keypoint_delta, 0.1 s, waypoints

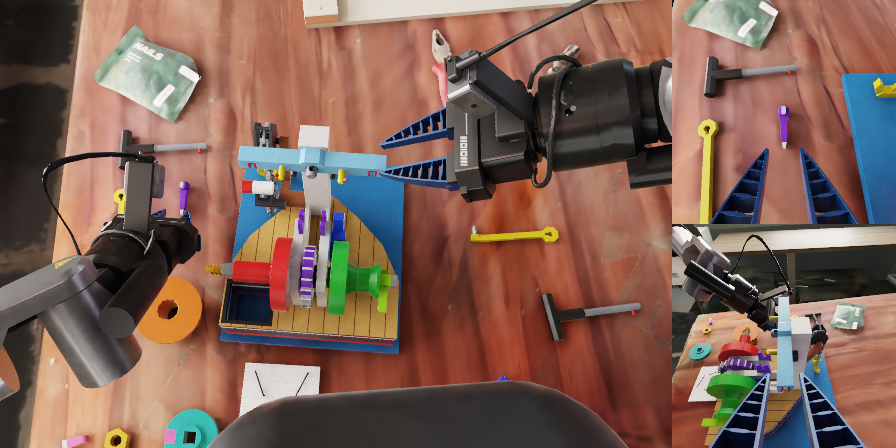R 60 508 275, -86 50 6, 7 0 100, 29. L -237 732 301, 4 70 71, 100 1 -6, 30. Camera 775, 0 93 37, 100 0 0

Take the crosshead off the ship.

R489506501500499496501499505 L499500499496500502504500501
